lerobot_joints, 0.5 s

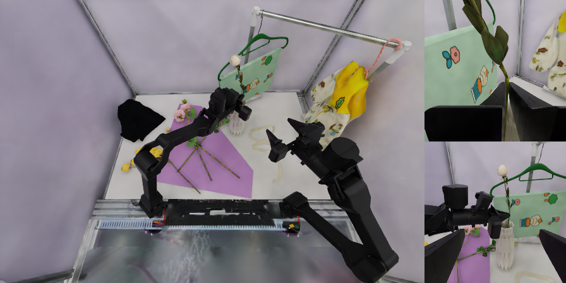R joints 29 32 56 -31 -1 0, 204 -191 391, 86 49 -11, 50 -87 -1, 86. L joints -42 111 83 21 0 3, 443 -98 287, 73 -67 -11, -68 -73 -5, 2. Camera -110 13 855, 49 3 -87, 1 -100 -3
{"right_j1.pos": 28.7, "right_j2.pos": 31.8, "right_j3.pos": 56.1, "right_j4.pos": -30.7, "right_j5.pos": -1.2, "right_j6.pos": 0.4, "right_grip.pos": 100, "left_j1.pos": -42.3, "left_j2.pos": 110.8, "left_j3.pos": 83.3, "left_j4.pos": 21.0, "left_j5.pos": 0.1, "left_j6.pos": 3.1, "left_grip.pos": 2}

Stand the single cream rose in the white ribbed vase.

{"right_j1.pos": 28.8, "right_j2.pos": 32.5, "right_j3.pos": 56.7, "right_j4.pos": -31.4, "right_j5.pos": -1.1, "right_j6.pos": 0.5, "right_grip.pos": 100, "left_j1.pos": -42.8, "left_j2.pos": 112.6, "left_j3.pos": 86.1, "left_j4.pos": 17.4, "left_j5.pos": -0.1, "left_j6.pos": 4.3, "left_grip.pos": 0}
